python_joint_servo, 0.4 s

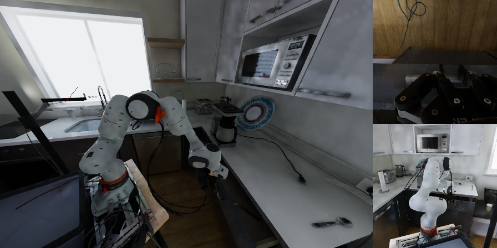R joints -32 31 -7 -124 13 160 -19, 444 -380 -78, 8 -5 -100, 53 85 0, 34. Camera 14 -583 619, 61 65 -45, 73 -69 0
arm.servo_j([-0.563, 0.542, -0.124, -2.158, 0.229, 2.800, -0.329])
arm.gripper.move(0.034)

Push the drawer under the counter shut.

arm.servo_j([-0.749, 0.787, 0.106, -1.920, 0.293, 3.180, -0.433])
arm.gripper.move(0.035)
